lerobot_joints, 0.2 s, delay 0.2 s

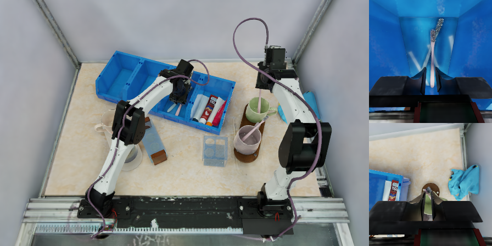R joints 0 99 86 -32 7 6, 461 -323 181, 68 -12 -72, -16 -99 1, 16. L joints -31 146 133 -53 -7 -12, 480 20 28, 39 -11 -92, -32 -95 -2, 24. Camera -159 -26 964, 49 2 -87, 0 -100 -3
{"right_j1.pos": 0.1, "right_j2.pos": 99.4, "right_j3.pos": 85.9, "right_j4.pos": -32.4, "right_j5.pos": 7.1, "right_j6.pos": 6.0, "right_grip.pos": 19, "left_j1.pos": -31.4, "left_j2.pos": 146.4, "left_j3.pos": 133.1, "left_j4.pos": -53.3, "left_j5.pos": -6.5, "left_j6.pos": -12.0, "left_grip.pos": 29}

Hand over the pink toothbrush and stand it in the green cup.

{"right_j1.pos": 0.2, "right_j2.pos": 97.5, "right_j3.pos": 84.3, "right_j4.pos": -31.2, "right_j5.pos": 7.2, "right_j6.pos": 6.0, "right_grip.pos": 36, "left_j1.pos": -31.8, "left_j2.pos": 146.4, "left_j3.pos": 130.2, "left_j4.pos": -50.6, "left_j5.pos": -6.2, "left_j6.pos": -12.0, "left_grip.pos": 29}
